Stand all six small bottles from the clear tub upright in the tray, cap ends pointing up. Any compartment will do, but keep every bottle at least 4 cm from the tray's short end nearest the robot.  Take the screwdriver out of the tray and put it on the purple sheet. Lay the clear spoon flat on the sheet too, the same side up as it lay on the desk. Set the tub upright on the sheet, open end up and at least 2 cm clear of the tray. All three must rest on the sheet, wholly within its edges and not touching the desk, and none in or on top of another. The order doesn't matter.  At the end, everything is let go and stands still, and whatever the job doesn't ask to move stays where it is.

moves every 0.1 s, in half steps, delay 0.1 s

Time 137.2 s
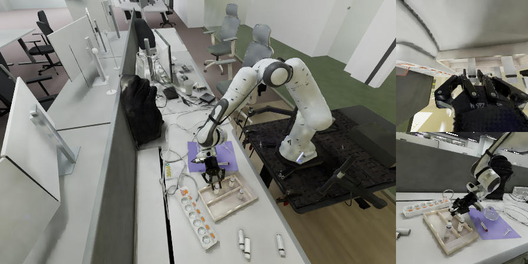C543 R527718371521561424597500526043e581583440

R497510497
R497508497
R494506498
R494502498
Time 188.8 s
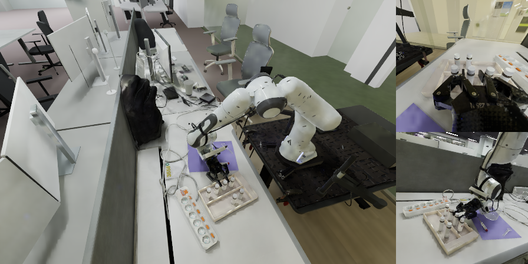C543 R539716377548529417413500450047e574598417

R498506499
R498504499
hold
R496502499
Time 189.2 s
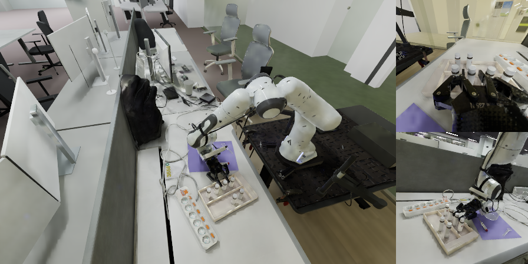C543 R540716377548529417413501450047e574599417

R496500499
R497482497
R498464499
R500434500
R503404500
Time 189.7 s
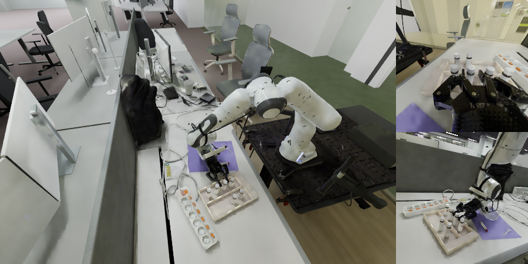C543 R539716377548529417413500450047e574598417

R512378504
R521360509
R537350515
R550344517504504495500
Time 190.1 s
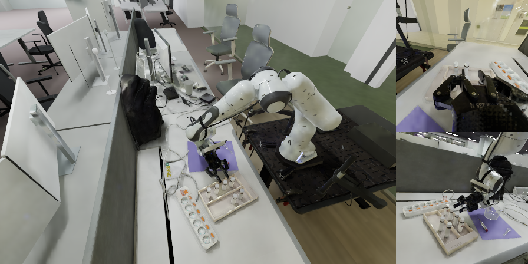C543 R538705377549528417414498449047e577591417

R548382513504504495500
R541422507503504497500
R534458502
R528482500502504494500
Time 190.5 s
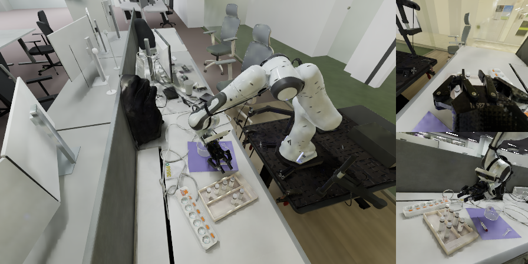C543 R541687379548529417414498449047e585578419

R523492500504502495500
R517492501
R512488502
R504488501
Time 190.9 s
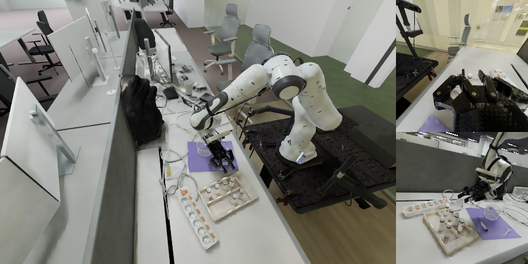C543 R543686379549528417414499449047e586576419

R502490501
hold
R497504500
R497508500
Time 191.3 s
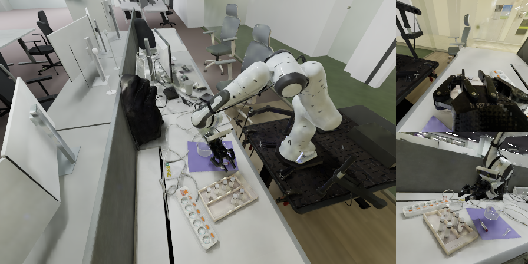C543 R544684379548529417414500450047e588575419

R497508500
R498506499
R498504499
R498504499
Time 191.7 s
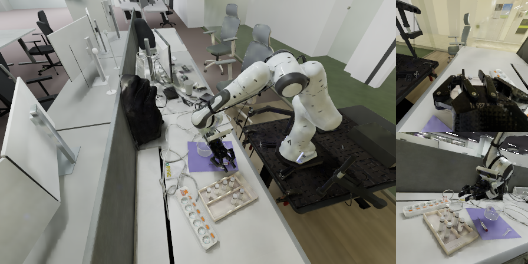C543 R544685379548530417413500450047e588574419

R497504500
R497504500
R497504500
R497504500
R497504500
R497504500
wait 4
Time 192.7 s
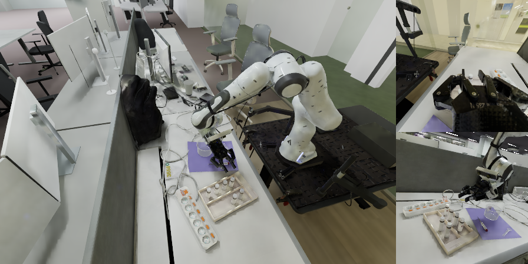C543 R544685379548530417413501450047e588575419

hold
hold
hold
hold
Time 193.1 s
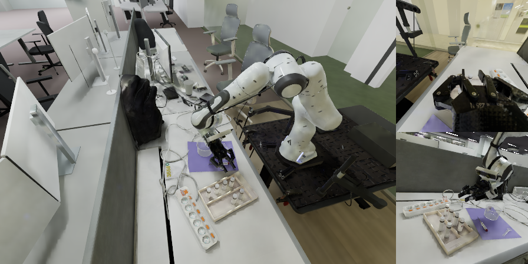C543 R544685379548530418414500450047e588575419

hold
hold
hold
hold
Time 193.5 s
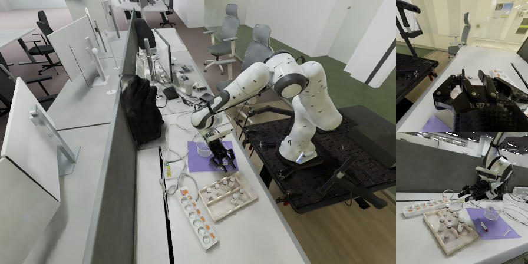C543 R544685379548530418414500450047e588575419

hold
hold
hold
hold
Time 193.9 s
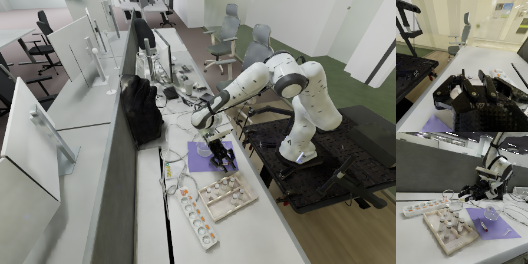C543 R544685379548530418414500450047e588575419

hold
hold
hold
hold
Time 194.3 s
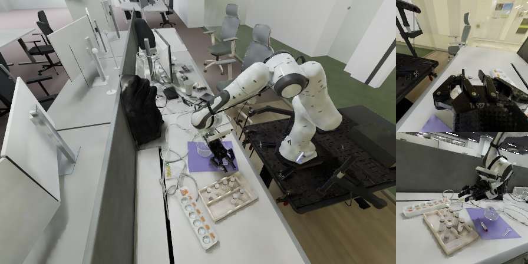C543 R544685379548530418414500450047e588575419

done
